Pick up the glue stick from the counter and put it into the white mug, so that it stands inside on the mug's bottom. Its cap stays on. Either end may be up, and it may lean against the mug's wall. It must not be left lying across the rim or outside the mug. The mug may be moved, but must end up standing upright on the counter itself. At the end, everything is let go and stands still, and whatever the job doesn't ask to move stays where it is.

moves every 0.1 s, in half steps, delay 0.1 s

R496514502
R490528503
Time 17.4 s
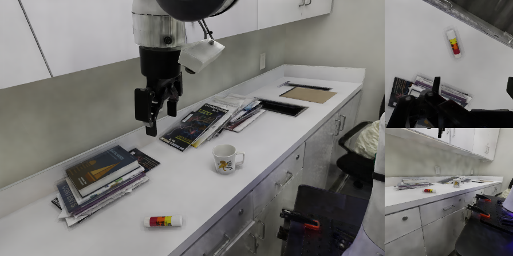C526 R479551355483598507463501407088e603476311

R481556507498498494500
R471576510497494490500
R465586511497492488500
R459592515497490484500
R455592516498488480500
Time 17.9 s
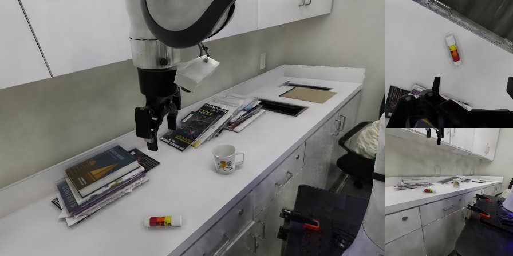C526 R477562356489599505464500407088e597475314

R452588520498486478500
R456560519499488484500
R452560520499486484500
R452562522499486482500
R452572522498484480500
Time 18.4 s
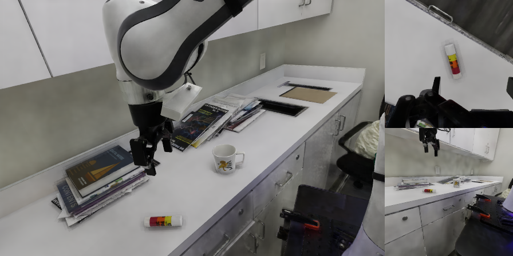C526 R472577357500600501469501405088e582475321

R460556519499488484500
R460560519498486480500
R458564521496486476500
R454572520496484474500
R460554519498486478500
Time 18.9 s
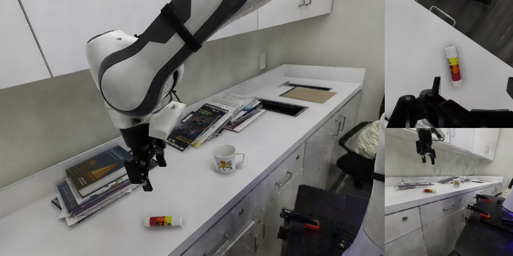C526 R467590359511599499475502403088e567478327

R456560521496486476500
R456564521496486474500
R452570522494484471500
R458554519496486478500
R454560520496486476500
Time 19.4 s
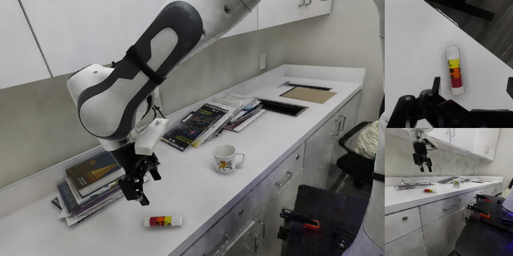C526 R462603360525597497481502402088e550486334

R452562522496484472500
R450562524494484471500
R454552522496486476500
R454548522498488480500
R460538523499488484500
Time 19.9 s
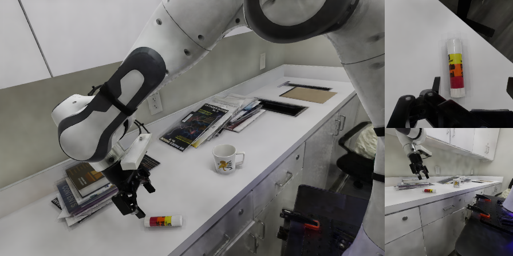C526 R456615362539592496488500401088e535498340

R464530523499490486500
R468522522499490486500
R472518522499492488500
R474514520501492490500
R478512520501492492500
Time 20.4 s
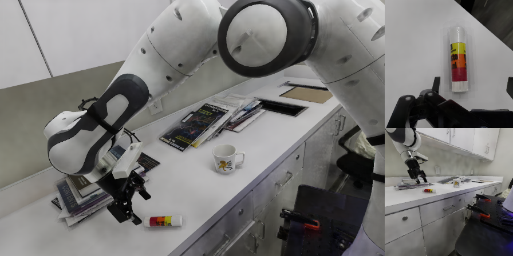C526 R452622363546589495491499400088e527509342

R480510518503492492500
R482508519503492492500
R483506517503492492500
R487502515502494494500
R491498515502494494500
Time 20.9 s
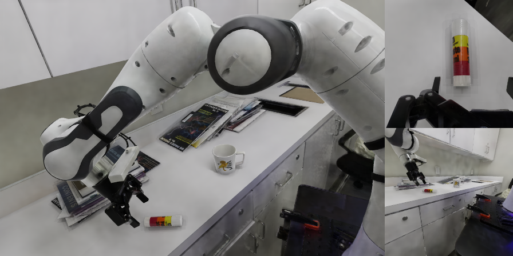C526 R449625364548587495493498400088e523514343

R493494515502494496500
R495492516502494496500
R497492516502494496500
R497492514502494496500
R497494512
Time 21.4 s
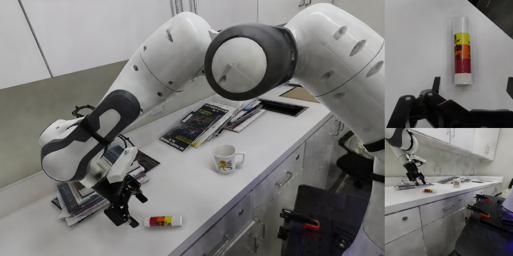C526 R449625365549587496494499400088e522516343

R498496506
hold
hold
hold
hold
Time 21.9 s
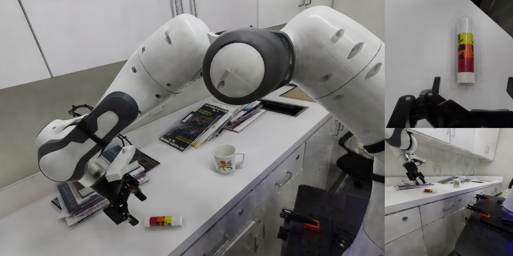C526 R448625366550586497496499400088e521517342

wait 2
R510516499
R520530498
R526542498
R528548496
R524546498
R522538498
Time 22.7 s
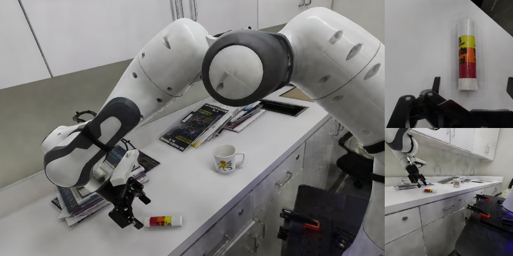C526 R451629365552585497496499400088e521518343

R518530497
R516526499502502506500
R514522499502502506500
R514520499502502506500
R514520497502502506500
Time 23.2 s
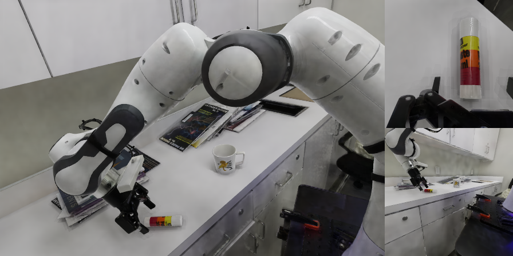C526 R454634365553585497496499400088e521518343

R512516497502502506500
R510510499502502506460
R508506499502502506460
R506502498502504506460
R504502498502504506460
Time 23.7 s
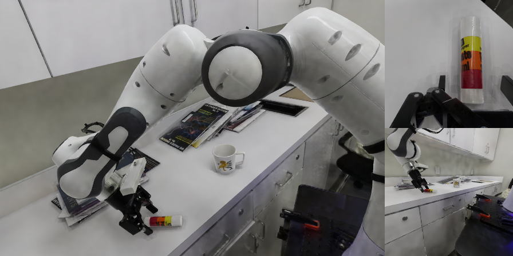C526 R455636365552585498497499400071e521518343

R504500498502504506460
R508500497502504504460
R510498495500502502460
R509496493500502500464
R505498492500502500470
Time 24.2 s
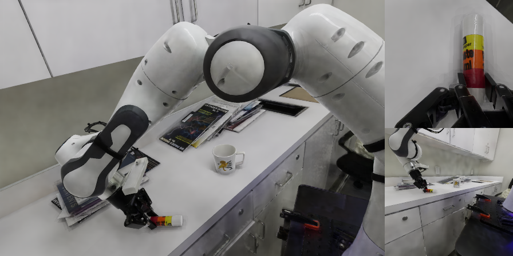C526 R455637366550586498496500400030e522516343

R500498494500502500471
R498500496500502500471
hold
hold
hold
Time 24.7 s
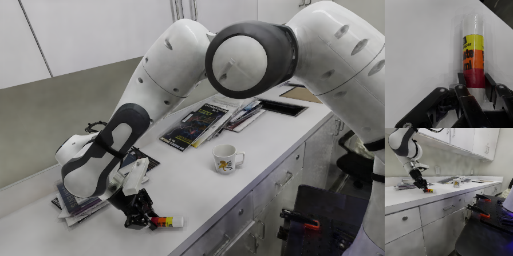C526 R456636365550586497495500400030e523515343

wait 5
R500486502
R500470504
R507442513497494512490
R514416519494490524490
R532402529491484537490
R549398534488480543490
R569402540486478547490
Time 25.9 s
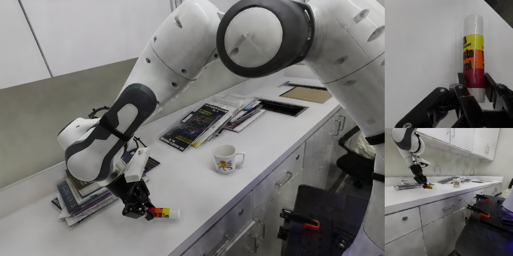C526 R454627369539592498498499400030e529506344

R583408539484478549490
R591416543486476551490
R596420548486476551490
R594428548488478547490
R588436547490480543490
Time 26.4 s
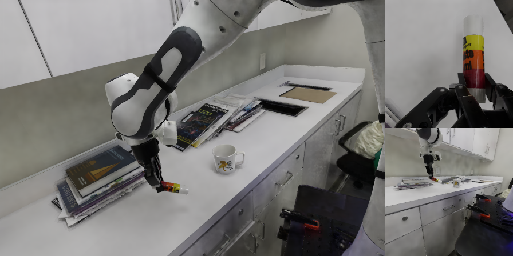C526 R464612380511599493511492401030e552487343

R575448540493482540490
R567454540493482538490
R565456543493482538490
R562458549495482536490
R564458557495482538490
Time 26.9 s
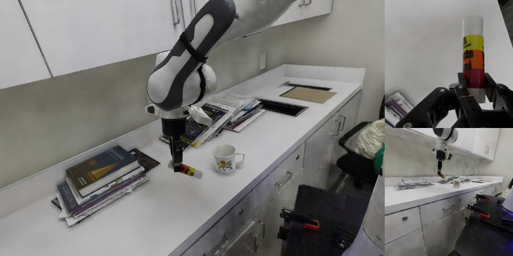C526 R476603390489598487522490403030e568479337

R563458559497484538490
R563460561497484538490
R563462563497484538490
R563464561495482538490
R563466559493482538490
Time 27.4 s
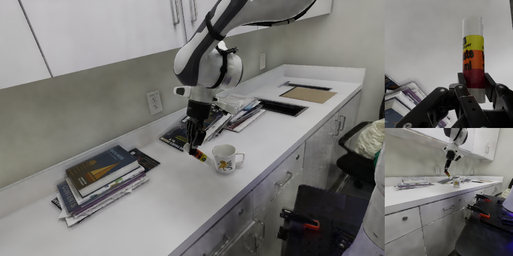C526 R488597403469594483531492405030e576477335

R545472540494484528490
R543472542496484530490
R538470545495484532490
R540468553493484536490
R534470551494486530490
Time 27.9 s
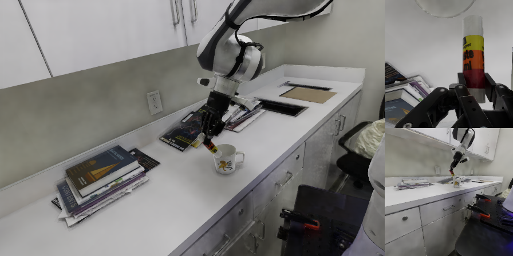C526 R500595412456587477538495408030e579477337

R528476552496488526490
R518482548496488522490
R511486543498490520490
R509488539499490518490
R505490537499492516490
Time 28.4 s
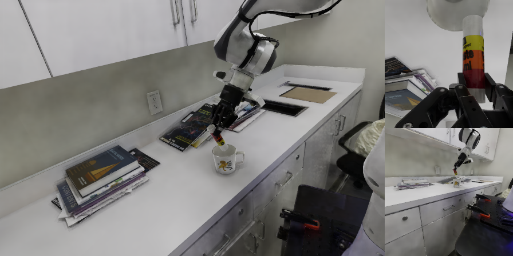C526 R508592419448581473542497409030e581477340

R503488532499492514490
R502488530499492514490
R500488528499492512490
R500488528499494512490
R500488528499494512490
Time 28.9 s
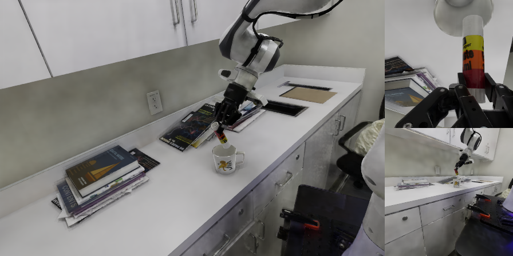C526 R511592422446579472544498410030e580478343

R498488524499494512490
R494490520499494512490
R491490515499494512490
R489490513499494510490
R489490513499494510490
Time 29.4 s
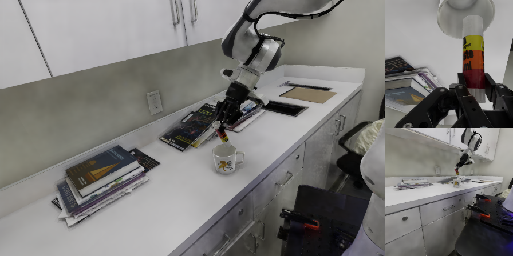C526 R512592424445579471544498410030e580478344

R489488513499494510490
R491492513499496508490
R495496510
R498500504
hold
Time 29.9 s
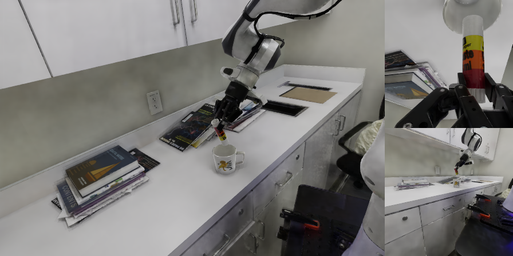C526 R511590426443576470546499411030e580479346

hold
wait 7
R502520496
R504544494
R506574495
R506596496
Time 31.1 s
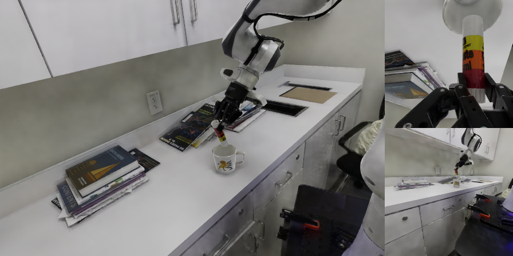C526 R511592425442575469547499412030e579480348

R506588502
R505584506
R503572508
R501562508
R500556506
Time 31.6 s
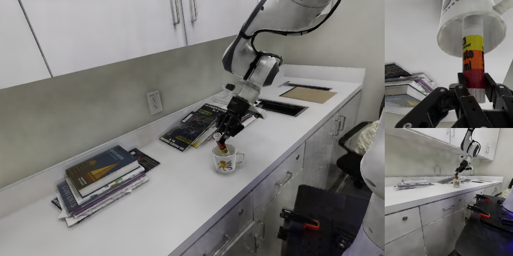C526 R512605424442575467547498412030e576483353

R500548506
R500542506
R500538506
R500536506
R500534506
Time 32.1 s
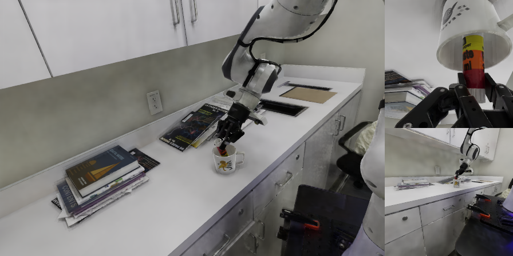C526 R512611424442575468547498412030e574484357

R500534506
R500530506
R500526506
R500520506
R499516508
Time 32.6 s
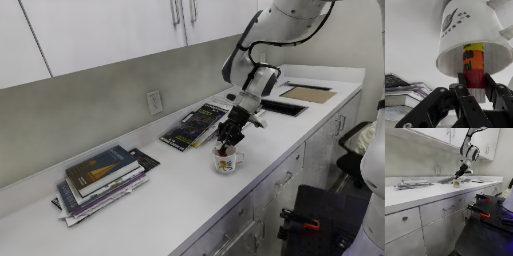C526 R512614424442575468547498412030e573485358

R499514508
R499514508
R500514504
R502510502
R502506500
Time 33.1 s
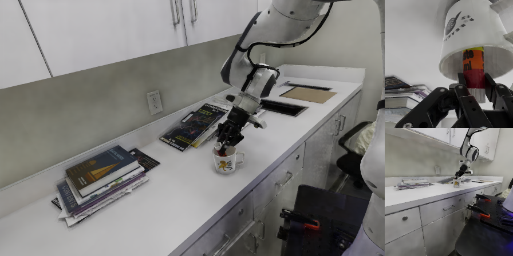C526 R511615425443576469546499411030e573486358

hold
hold
hold
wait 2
R502500498500500500516
R502502498500500500516
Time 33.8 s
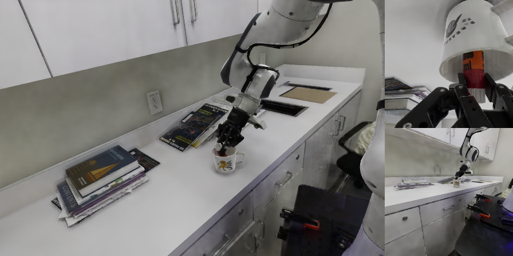C526 R512616425443576469546499411030e573486359

R502502498500500500516
R500500498500500500509
hold
hold
R504486500
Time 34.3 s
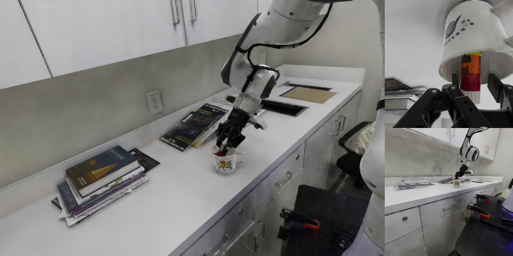C526 R512616425443576469546499411045e573486359

R508472503
R515442507
R521412510
R526388506498500500540
R528374500496498498540
R524378496494498496540
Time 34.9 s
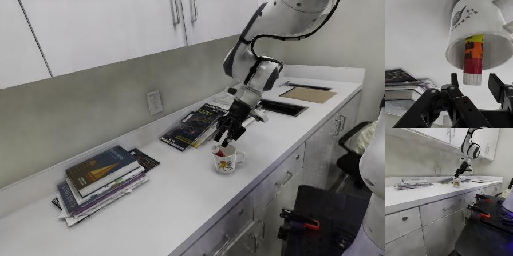C526 R513606428441576472546503411051e576483355

R521388492492498495532
R515422491492500495522
R513456491493500493513
R513482491491498493500
R513494489491498493500
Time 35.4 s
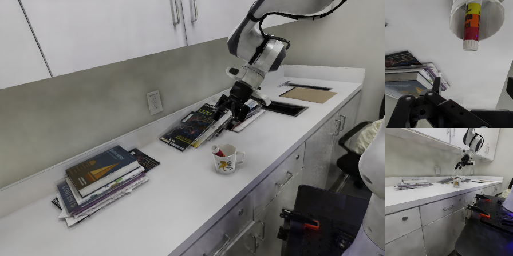C526 R514591429440575473545505411088e581479346

R513498489491498493500
R513498491491498493500
R510496495493498493500
R506494500
R500494504
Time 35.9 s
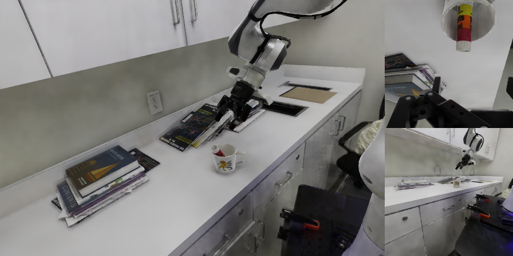C526 R516591427442576470546500411088e581479346

R496498504
R496502502
R496504500
R498504500
hold
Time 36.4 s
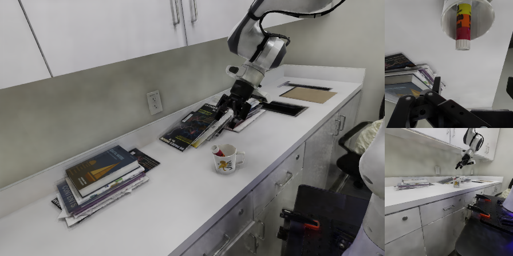C526 R516590427443576469546499411088e581479347

hold
hold
hold
hold
hold
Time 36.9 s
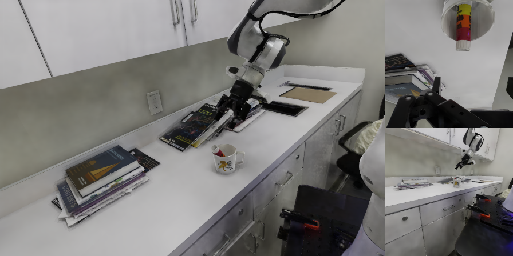C526 R516590427443576469546499411088e581479347

hold
hold
hold
hold
hold
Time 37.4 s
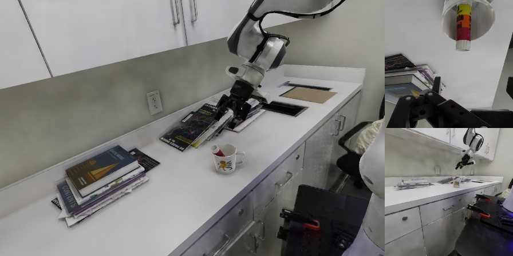C526 R516590427443576469546499411088e581479347

hold
hold
hold
hold
hold
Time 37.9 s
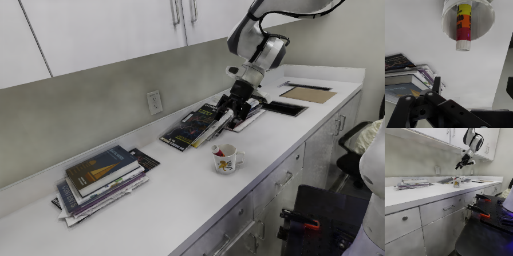C526 R516590427443576469546499411088e581479347

done
